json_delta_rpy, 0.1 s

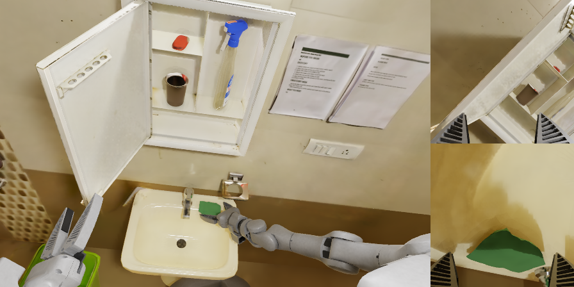R 576 -65 5, 71 18 -68, -25 97 0, 119. L 339 408 662, 92 -38 -10, -21 -68 71, 84. Camera -5 332 1257, 58 -32 -75, -31 -94 16

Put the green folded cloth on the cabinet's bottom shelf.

{"right": {"grip": 1.00}, "left": {"grip": 0.71}}
